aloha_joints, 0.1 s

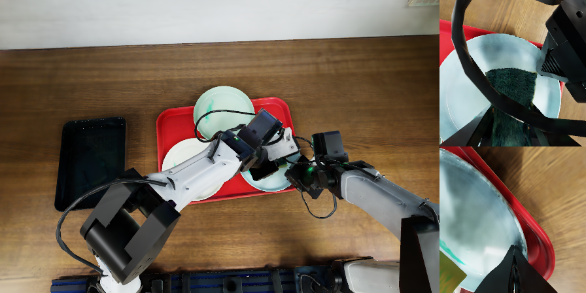R joints 6 88 34 -19 -15 51, 265 -179 19, 24 28 -93, -61 -70 -37, 0. L joints -46 113 76 -25 13 23, 298 -113 76, 15 -48 -87, -95 -32 2, 34. Camera 66 24 790, 36 -1 -93, -4 -100 -1
[-0.802, 1.979, 1.330, -0.434, 0.224, 0.395, 0.36, 0.100, 1.536, 0.585, -0.339, -0.258, 0.898, 0.00]

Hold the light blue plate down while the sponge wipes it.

[-0.802, 1.972, 1.325, -0.425, 0.224, 0.389, 0.24, 0.095, 1.518, 0.596, -0.372, -0.256, 0.892, 0.00]
